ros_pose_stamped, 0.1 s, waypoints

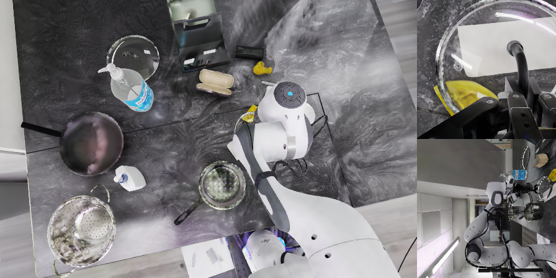R 476 -54 130, -4 1 -100, -23 97 2, 10. Camera 364 145 935, 15 -2 -99, -23 -97 -2
pose: {position: {x: 0.4755, y: -0.0543, z: 0.1303}, orientation: {x: 0.118, y: -0.993, z: -0.009, w: 0.019}}
gripper: {position: 0.0096}

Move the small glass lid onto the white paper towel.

pose: {position: {x: 0.4441, y: -0.0910, z: 0.1304}, orientation: {x: 0.113, y: -0.994, z: 0.001, w: 0.000}}
gripper: {position: 0.0005}
